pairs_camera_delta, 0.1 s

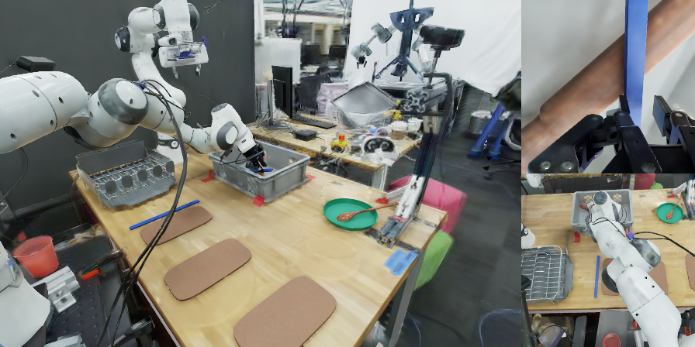R 8 -27 1150, 47 63 62, 34 -77 54, 30. Camera 546, -5 -90 -43

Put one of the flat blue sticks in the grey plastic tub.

position x=+2 y=-5 z=-3 rotation rx=-0.3 ry=+0.8 rz=-0.1 grip=+1
